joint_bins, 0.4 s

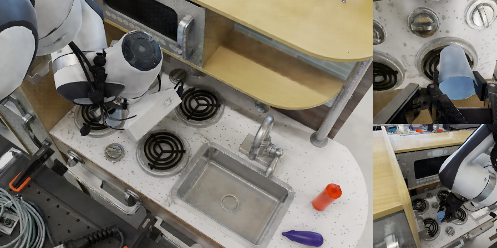R joints -3 44 14 -120 48 161 -123, 539 144 103, 2 39 -92, -99 10 2, 48. Camera 222 -305 911, 41 30 -86, 59 -81 0

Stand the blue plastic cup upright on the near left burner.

143 137 128 139 128 134 140 23
